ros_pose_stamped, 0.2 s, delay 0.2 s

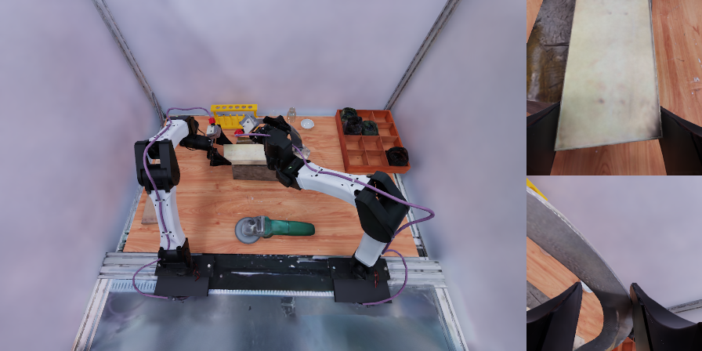R 435 -9 286, 99 16 -2, 11 -59 80, 46. L 424 172 116, -1 -96 -29, -100 1 0, 84. Camera -116 13 857, 51 2 -86, 2 -100 -2
right_pose: {position: {x: 0.4351, y: -0.0091, z: 0.2857}, orientation: {x: 0.611, y: 0.371, z: 0.650, w: 0.260}}
right_gripper: {position: 0.0459}
left_pose: {position: {x: 0.4242, y: 0.1721, z: 0.1161}, orientation: {x: 0.567, y: -0.571, z: 0.418, w: 0.421}}
left_gripper: {position: 0.0841}

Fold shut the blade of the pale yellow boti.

right_pose: {position: {x: 0.4364, y: 0.0451, z: 0.2345}, orientation: {x: 0.516, y: 0.521, z: 0.578, w: 0.359}}
right_gripper: {position: 0.0440}
left_pose: {position: {x: 0.4241, y: 0.1720, z: 0.1161}, orientation: {x: 0.568, y: -0.570, z: 0.418, w: 0.422}}
left_gripper: {position: 0.0435}
